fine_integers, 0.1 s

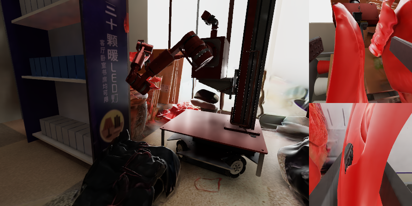R 647 -53 702, 35 94 0, 1 0 100, 19. L 526 37 725, 50 -85 -14, -7 12 -99, 94. Camera -194 1065 626, 49 -84 -22, -86 -51 1
64656,-5258,70243,3744,20332,20271,1917,52638,3706,72476,-5588,20645,-17916,9400

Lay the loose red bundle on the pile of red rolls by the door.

64654,-5257,70247,3726,20338,20254,0,51491,4466,72848,-5387,20725,-18036,9400
